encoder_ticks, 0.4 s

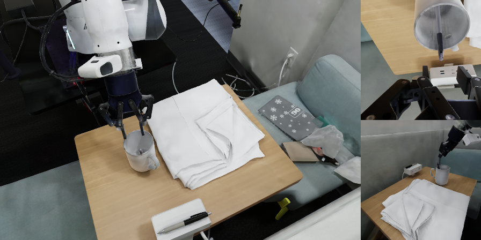R joints 3 16 2 -153 30 203 -10, 508 -44 197, 47 -13 -87, 31 95 2, 43. Camera 882 -125 717, -52 32 -79, 52 85 0
2077,2226,2071,303,2386,4355,1939,43

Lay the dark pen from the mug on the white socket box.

2076,2226,2072,305,2385,4345,1940,44
